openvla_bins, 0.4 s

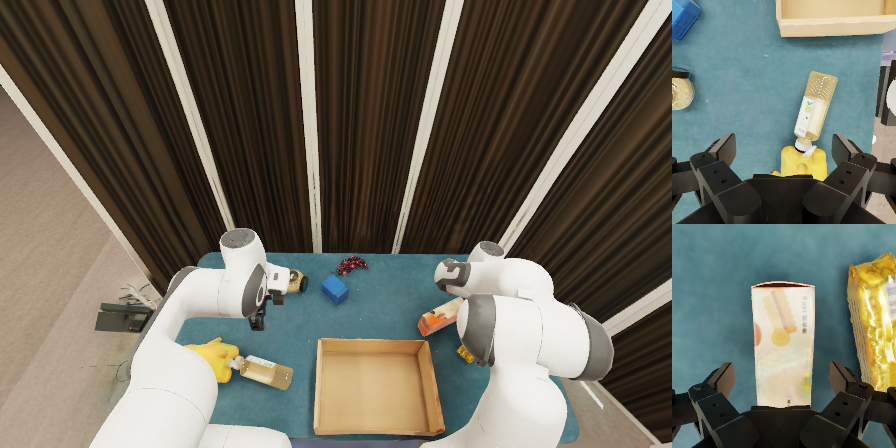R 458 296 1123, 0 68 73, 43 66 -62, 85. L -202 252 862, 0 68 73, -4 73 -68, 85. Camera 1120, 0 -68 -73

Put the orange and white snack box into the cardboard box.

128 137 137 128 128 128 255 128 128 128 128 128 128 255
